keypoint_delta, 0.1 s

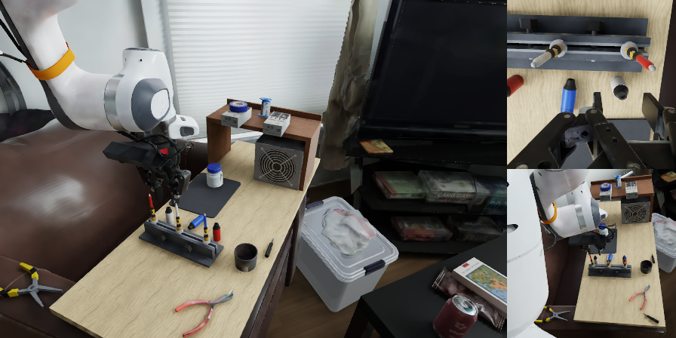R -195 440 567, 2 100 -2, -92 2 39, 45. Camera 744, 2 52 85, 100 -4 0

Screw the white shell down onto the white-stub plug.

R499526503492502505500499502
